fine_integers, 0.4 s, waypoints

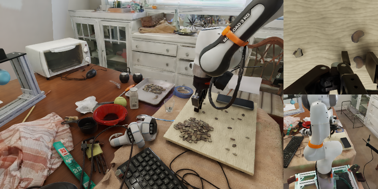R 495 -138 54, -3 -1 -100, 11 99 -1, 27. Camera 382 535 501, 46 -73 -51, -85 -53 0
49542,-13785,5444,-1701,-31025,179,2747

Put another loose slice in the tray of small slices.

49948,-13570,5246,-1535,-31400,97,2740
